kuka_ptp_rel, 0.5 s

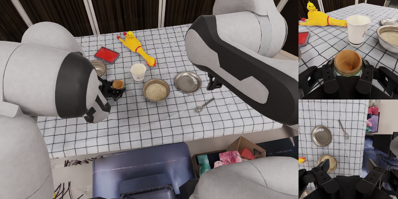R joints 0 -40 0 -153 -1 114 44, 339 -254 307, 3 -1 -100, -100 -2 -3, 85. L joints -32 29 21 -135 -131 128 112, 540 56 35, 54 -65 -53, -77 -64 0, 55. Camera -7 -3 819, 49 -9 -87, -17 -98 0

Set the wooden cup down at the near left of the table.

R: PTP_REL {A1 10.17, A2 16.51, A3 -0.10, A4 8.29, A5 0.35, A6 7.58, A7 -21.10}
R: GRIP(61.3)
L: PTP_REL {A1 0.12, A2 -7.45, A3 0.92, A4 -0.14, A5 16.01, A6 0.93, A7 -7.15}
L: GRIP(14.6)
